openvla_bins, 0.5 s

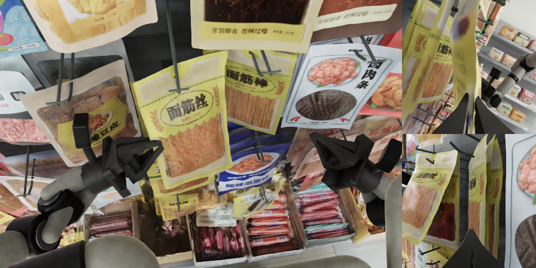R 212 6 643, -79 -61 -7, 53 -74 41, 0. L -69 16 587, 89 -46 -5, 23 53 -81, 5. Camera 1689, 0 -48 -87

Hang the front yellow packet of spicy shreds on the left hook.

112 117 127 126 135 140 0 118 113 146 182 85 129 0
